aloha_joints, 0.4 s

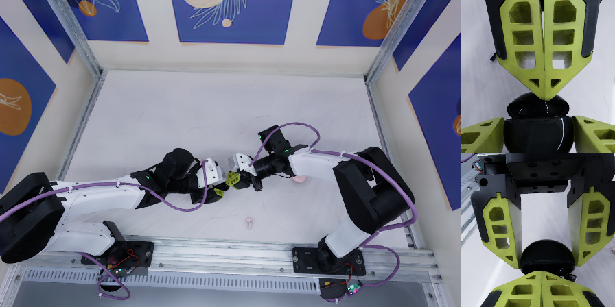R joints 32 94 44 -9 -60 -57, 200 -13 91, -24 87 -43, 96 27 1, 0. L joints -47 76 28 9 18 20, 197 18 80, 27 -74 -61, -95 -29 -7, 50. Camera -132 -38 836, 50 3 -86, 4 -100 -1
[-0.813, 1.328, 0.483, 0.157, 0.319, 0.353, 0.53, 0.554, 1.646, 0.769, -0.166, -1.040, -0.987, 0.00]

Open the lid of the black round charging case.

[-0.811, 1.328, 0.486, 0.173, 0.329, 0.353, 0.08, 0.544, 1.654, 0.775, -0.178, -1.020, -1.016, 0.00]
